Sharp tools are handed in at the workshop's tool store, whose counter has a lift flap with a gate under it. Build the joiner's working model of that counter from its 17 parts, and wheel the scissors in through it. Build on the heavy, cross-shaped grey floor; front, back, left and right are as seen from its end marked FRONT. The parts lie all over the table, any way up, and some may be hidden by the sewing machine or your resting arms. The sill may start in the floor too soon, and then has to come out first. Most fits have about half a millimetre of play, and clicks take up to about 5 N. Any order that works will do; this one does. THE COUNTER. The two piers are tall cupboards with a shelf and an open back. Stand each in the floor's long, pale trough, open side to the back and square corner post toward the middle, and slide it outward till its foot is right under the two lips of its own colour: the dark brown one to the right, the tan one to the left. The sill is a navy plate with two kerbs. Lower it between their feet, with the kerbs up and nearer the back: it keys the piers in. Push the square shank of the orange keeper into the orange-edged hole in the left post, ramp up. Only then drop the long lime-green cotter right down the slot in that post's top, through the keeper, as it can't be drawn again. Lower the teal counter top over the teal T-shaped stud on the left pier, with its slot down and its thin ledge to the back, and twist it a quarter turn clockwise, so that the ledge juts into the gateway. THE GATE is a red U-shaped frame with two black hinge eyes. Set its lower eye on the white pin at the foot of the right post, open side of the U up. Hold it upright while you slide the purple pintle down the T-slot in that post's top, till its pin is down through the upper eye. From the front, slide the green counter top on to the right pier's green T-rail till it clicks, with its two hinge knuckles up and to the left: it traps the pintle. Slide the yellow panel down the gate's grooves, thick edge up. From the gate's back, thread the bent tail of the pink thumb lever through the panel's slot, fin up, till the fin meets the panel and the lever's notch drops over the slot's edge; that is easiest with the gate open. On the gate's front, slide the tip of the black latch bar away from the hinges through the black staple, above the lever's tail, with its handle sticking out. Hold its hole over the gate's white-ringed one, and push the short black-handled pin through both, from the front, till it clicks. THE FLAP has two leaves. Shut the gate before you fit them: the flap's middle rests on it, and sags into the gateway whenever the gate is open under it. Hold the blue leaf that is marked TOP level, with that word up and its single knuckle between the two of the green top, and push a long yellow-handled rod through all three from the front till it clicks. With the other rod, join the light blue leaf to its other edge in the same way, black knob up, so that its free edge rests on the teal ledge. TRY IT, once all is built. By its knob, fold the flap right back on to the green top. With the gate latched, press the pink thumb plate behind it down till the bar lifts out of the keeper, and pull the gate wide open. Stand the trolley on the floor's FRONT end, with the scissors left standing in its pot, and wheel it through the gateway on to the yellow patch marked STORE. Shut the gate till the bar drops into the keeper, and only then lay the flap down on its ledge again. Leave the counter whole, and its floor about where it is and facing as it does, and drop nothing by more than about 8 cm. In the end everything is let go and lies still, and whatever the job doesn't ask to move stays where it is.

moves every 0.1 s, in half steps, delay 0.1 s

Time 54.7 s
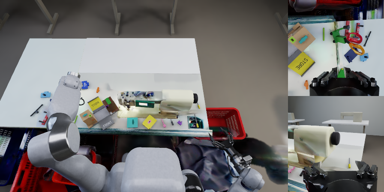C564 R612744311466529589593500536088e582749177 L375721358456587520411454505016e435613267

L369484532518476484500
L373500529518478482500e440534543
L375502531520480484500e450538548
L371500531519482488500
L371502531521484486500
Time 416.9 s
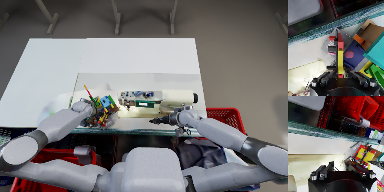C564 R509741322438576518423444469021e618643259 L425762344510596526407499537012e393630260

L489500513500532500490e526484518
L489500515500534500490
L490500517500536500490
L493500515500530500490e512498521
L495498516502526500490e516496522
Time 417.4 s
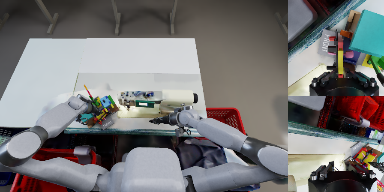C564 R509741322438576518423444469021e618643259 L423762347518596522423500564012e395630263

L495498510502514500490
L497500506
hold
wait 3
L500500504500506498490
L499500506500510498490
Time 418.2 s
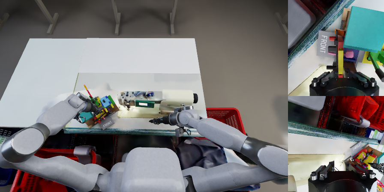C564 R509741322438576518423444469021e618643259 L422762348520596520430500571012e397629266

L499498508500512500490
L499498508500514500490
L499498508500514500490
L497500508502512500490
L497500508502512500490
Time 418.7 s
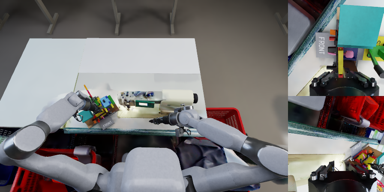C564 R509741322438576518423444469021e618643259 L422762349522596517438500579012e396630268

L497500506500512500490
L498500504500508500490
hold
hold
hold
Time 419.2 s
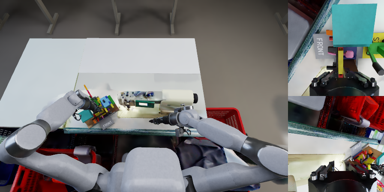C564 R509741322438576518423444469021e618643259 L421762350524596516444500583012e396631269

L500498502500500500514
L500498502500500500511
L500500502500500500508
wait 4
L496484498
L493468493
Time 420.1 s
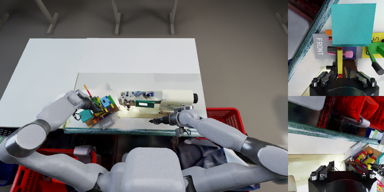C564 R509741322438576518423444469021e618643259 L422762350524596516444500583021e397631268

L484434495502500502512
L478408494502498502512
L503408530504498502509
L526418565
L542446570502500502500
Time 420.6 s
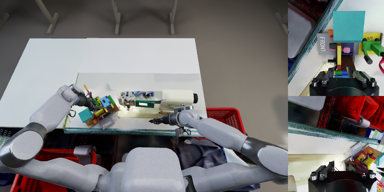C564 R509741322438576518423444469021e618643259 L421746351523596515443500582033e400626263

L537472560e544492546
L523492530
L505498512
hold
hold
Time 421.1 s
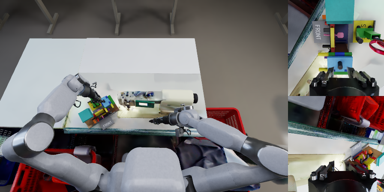C564 R509741322438576518423444469021e618643259 L427740360522596516443499582033e407624270

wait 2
L504510500
L506520503
L508528503
L510532503
L508528503
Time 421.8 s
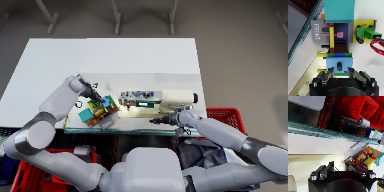C564 R509741322438576518423444469021e618643259 L427744361522596516443499582033e407625271

L508522501
L506510501
L504504500
hold
hold
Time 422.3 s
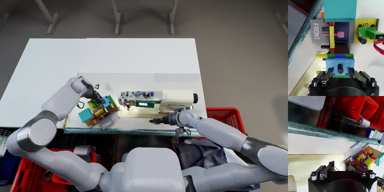C564 R509741322438576518423444469021e618643259 L428748362522596515443500582033e407626274

L502500500500500500467
L502500500500500500467
L500500500500500500478
L500500500500500500487
L500500500500500500487
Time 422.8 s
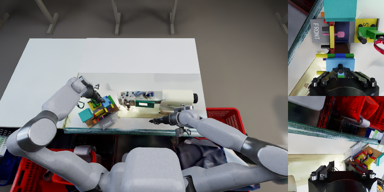C564 R509741322438576518423444469021e618643259 L428748362522596515443500582014e407626274

L500500500500500500487
L498488500497500506490
L498476498493500511490
L494464497491500513490
L488458497491500515490
L479460492495500512490
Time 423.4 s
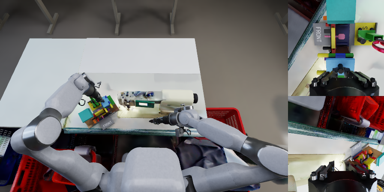C564 R509741322438576518423444469021e618643259 L428743360515598510443501582014e412624275

L475462488497500508490
L467468483e516482475
L466474481e512482473
L462482479
L462488475
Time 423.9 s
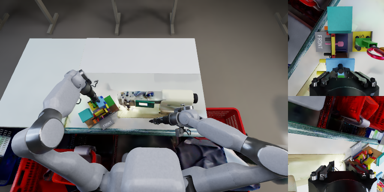C564 R509741322438576518423444469021e618643259 L422737357511599507443500582014e417620272

L460496474
L460504474
L462512475
L464518475
L470526479
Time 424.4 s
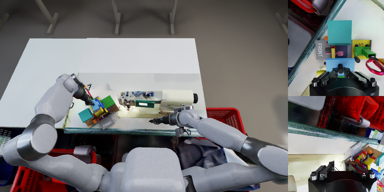C564 R509741322438576518423444469021e618643259 L413738351510599507443500582014e413620267

L475528484
L481532486
L485536489
L491540493502500496490
L494542495505500492490
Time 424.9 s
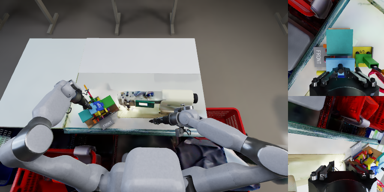C564 R509741322438576518423444469021e618643259 L408746348511599508443499582014e408622266

L496534496507500491490e478512498
L498526496507500489490e478510494
L498514496503498494490
L498504498
hold
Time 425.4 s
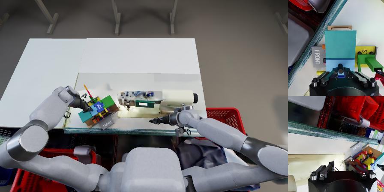C564 R509741322438576518423444469021e618643259 L407753347517598512443500582014e403625266

hold
hold
L500500500500500500514
L500500500500500500511
L500500500500500500508
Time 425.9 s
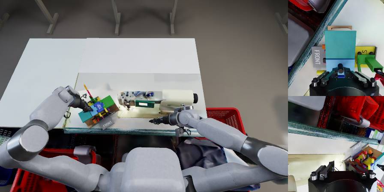C564 R509741322438576518423444469021e618643259 L407753347517598512443500582018e403625266

hold
hold
hold
L498484498
L494470495
L484450495
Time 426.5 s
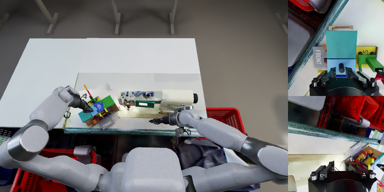C564 R509741322438576518423444469021e618643259 L408752346518598511443501582023e404624265

L474438494
L455424484
L440414475
L442426477
L453440484
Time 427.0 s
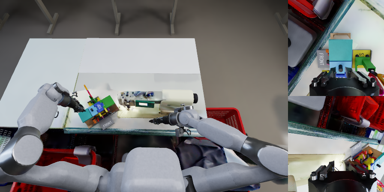C564 R509741322438576518423444469021e618643259 L399736341518598511443501582023e405621256

L475466492
L488484501
L498496500
L498496500
L498496500
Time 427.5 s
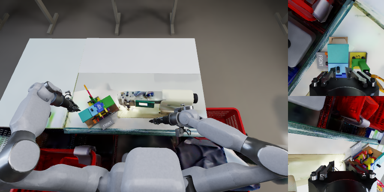C564 R509741322438576518423444469021e618643259 L395731340517598512443500582023e405620252

hold
hold
hold
hold
hold
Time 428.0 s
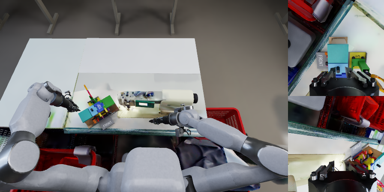C564 R509741322438576518423444469021e618643259 L395730340517598512443500582023e405619252

hold
hold
hold
hold
hold
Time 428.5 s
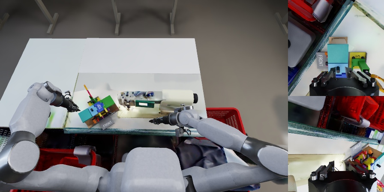C564 R509741322438576518423444469021e618643259 L395730340517598512443500582023e405619252

hold
hold
hold
hold
hold
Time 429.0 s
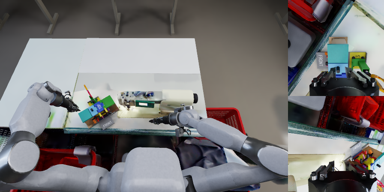C564 R509741322438576518423444469021e618643259 L395730340517598512443500582023e405619252

done
